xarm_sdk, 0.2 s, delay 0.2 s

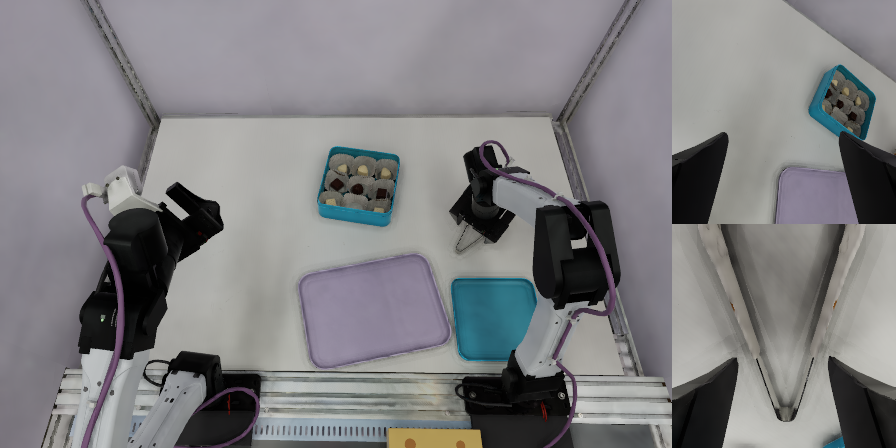R 372 -271 25, 27 -24 -93, -66 -75 0, 71. L 231 290 311, 92 10 -37, 27 -85 46, 86. Camera -160 18 965, 50 3 -86, 2 -100 -3
right.set_servo_cartesian([371.6, -270.9, 25.1, -179.9, -20.9, -41.6])
right.set_gripper_position(700)
left.set_servo_cartesian([231.3, 289.8, 311.3, 129.2, -54.0, 62.6])
left.set_gripper_position(850)

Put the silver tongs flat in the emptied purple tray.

right.set_servo_cartesian([372.7, -271.2, 21.9, -180.1, -21.0, -40.1])
right.set_gripper_position(707)
left.set_servo_cartesian([231.3, 289.7, 311.6, 129.1, -54.0, 62.6])
